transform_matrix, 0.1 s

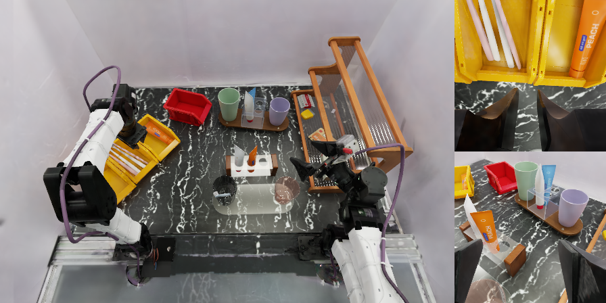R 245 -214 227, 80 60 5, 60 -80 -1, 90. L 336 346 149, 28 33 -90, 85 -52 7, 18. Camera -123 11 849, 51 2 -86, 0 -100 -2
right matrix: -0.039 0.600 0.799 0.245 -0.037 -0.800 0.599 -0.214 0.999 -0.006 0.053 0.227; gripper: 0.090
left matrix: 0.448 0.850 0.278 0.336 0.785 -0.523 0.332 0.346 0.427 0.070 -0.901 0.149; gripper: 0.018

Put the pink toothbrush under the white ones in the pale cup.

right matrix: -0.039 0.600 0.799 0.245 -0.035 -0.800 0.599 -0.213 0.999 -0.004 0.052 0.227
left matrix: 0.415 0.895 0.160 0.342 0.827 -0.445 0.344 0.383 0.379 -0.010 -0.925 0.137; gripper: 0.017
